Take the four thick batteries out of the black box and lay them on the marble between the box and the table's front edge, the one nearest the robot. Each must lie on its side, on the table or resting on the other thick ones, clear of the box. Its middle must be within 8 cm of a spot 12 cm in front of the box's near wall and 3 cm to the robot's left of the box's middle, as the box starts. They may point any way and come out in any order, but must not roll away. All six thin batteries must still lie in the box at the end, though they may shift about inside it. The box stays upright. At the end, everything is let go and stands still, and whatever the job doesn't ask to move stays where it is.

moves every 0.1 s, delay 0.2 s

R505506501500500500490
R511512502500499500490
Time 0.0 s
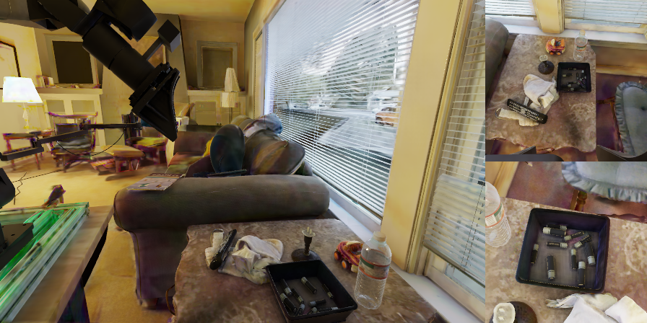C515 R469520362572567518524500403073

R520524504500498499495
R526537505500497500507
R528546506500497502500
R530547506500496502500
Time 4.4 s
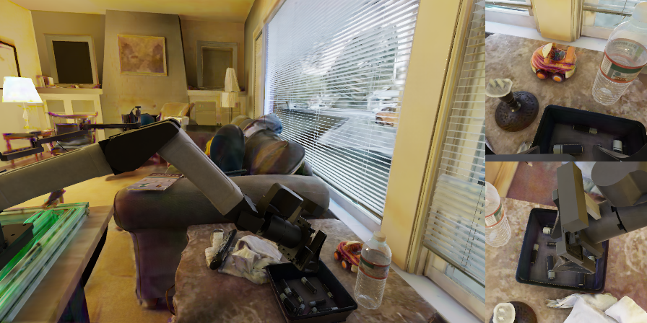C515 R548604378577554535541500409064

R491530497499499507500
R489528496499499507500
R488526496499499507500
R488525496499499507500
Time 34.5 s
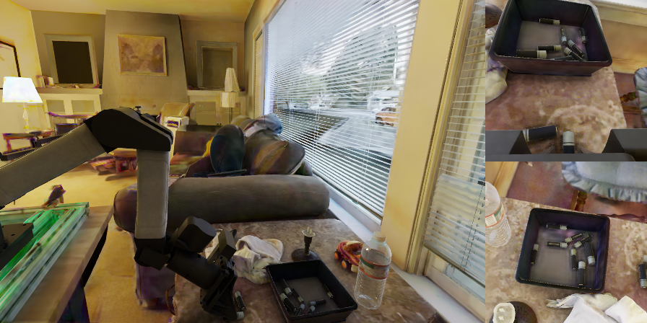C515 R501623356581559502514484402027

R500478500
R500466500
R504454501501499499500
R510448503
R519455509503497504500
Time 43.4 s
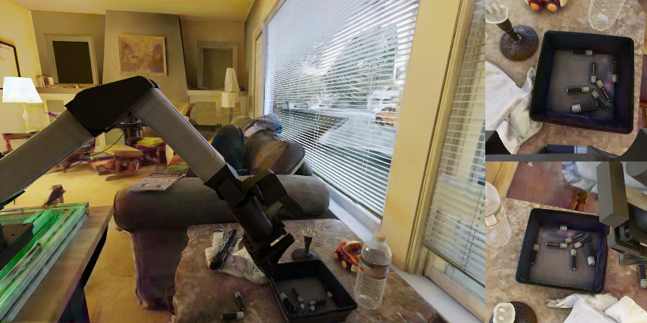C515 R518601368551583521533504406048

R512472502501498494500
R512472502502499494500
R512472502502499494500
R512472502502499494500
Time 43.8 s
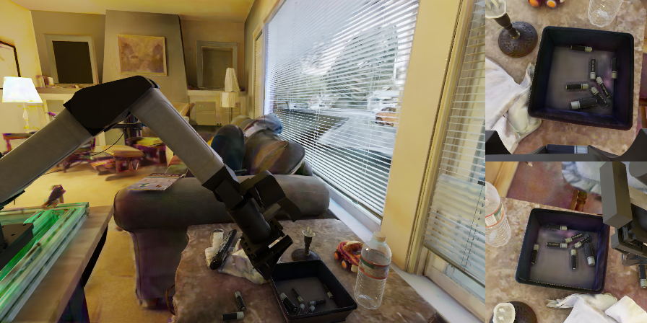C515 R517602367551584521533504406048

R511475503502499494500
R507483503501499496500
R503493502
R499502501
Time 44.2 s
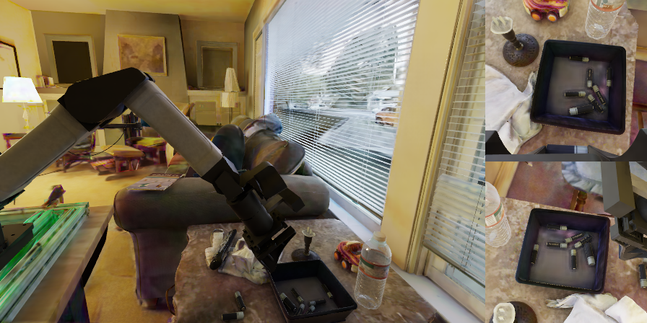C515 R520595368555581522533503406048

R498505501
R498505501
R498505500
R498505501
R498504500
R498504500
R499504500
R499504500
R498504500
R498504500
R498505500
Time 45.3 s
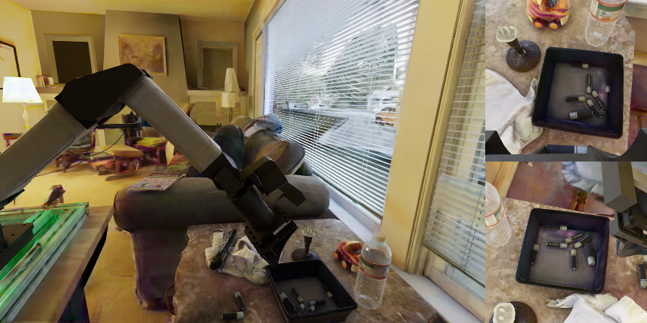C515 R521593368556580523534503406048

R498505499
R493509500
R488513501500501500500
R478522503500502500500
R470530503500504499500
R476523505500504497500
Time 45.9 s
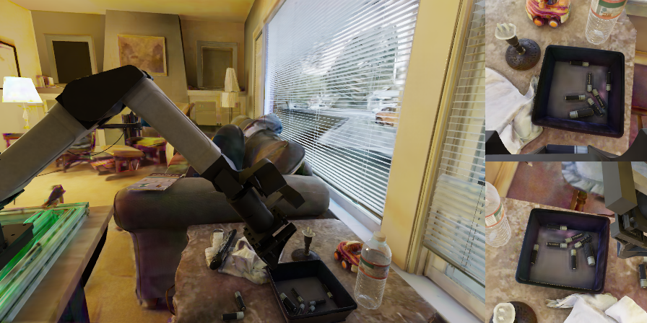C515 R519596368555580523534503406048

R482516509501504493500
R488511510502505490500
R489510508502506489500
R486514507501506491500
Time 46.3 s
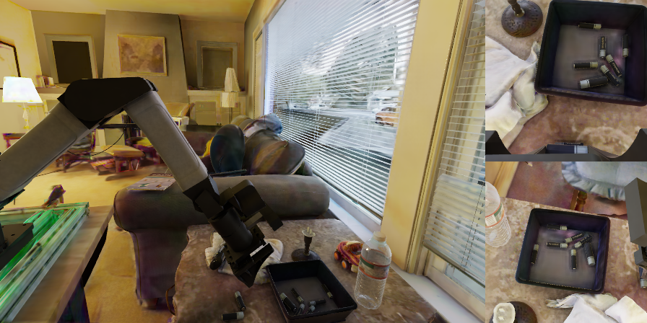C515 R506609368551583522533505406048

R488516507501506491500
R494511506501505491500
R494516503500504494500
R494519500500504497500
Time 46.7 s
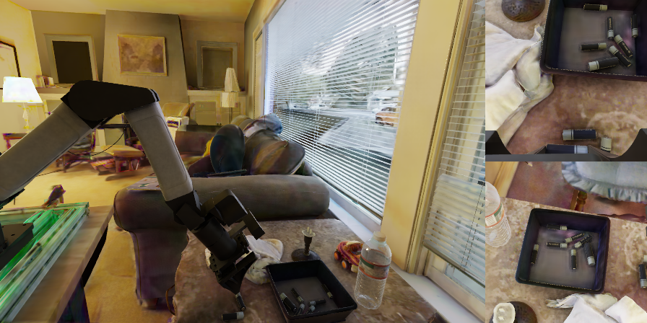C515 R499615370555581521530504405048

R496519498500504498500
R494518498499503499500
R495512499
R497506500
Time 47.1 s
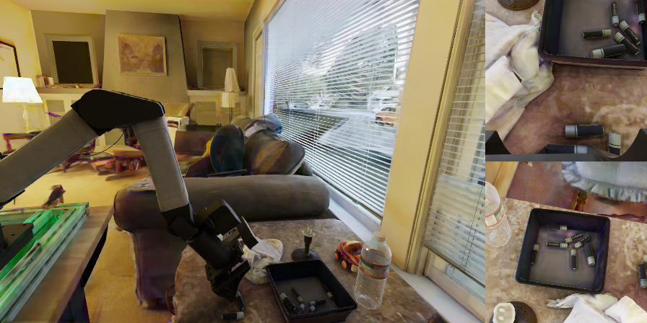C515 R497622370556581520529504404048

hold
R498501500
R497502500500502499514
R497502500500502500514
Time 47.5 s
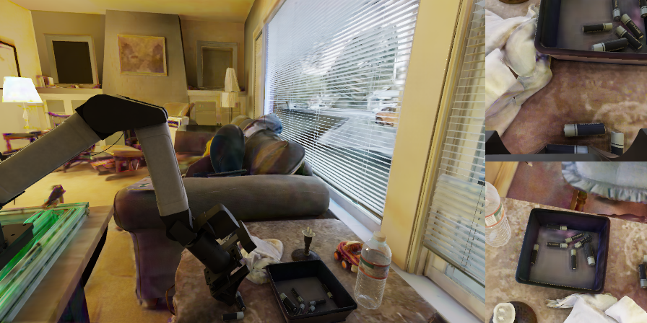C515 R497623370556580519528503404048

R497502500500502500511
R497501500
R498501499
hold
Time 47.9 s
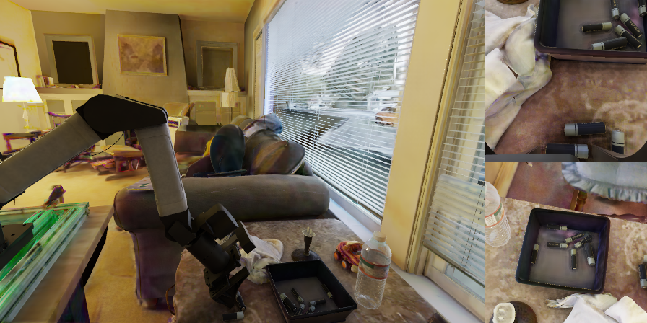C515 R496624370557580518527503404062

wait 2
R500494500
R500489500
R500475500
R501462500
R507449500
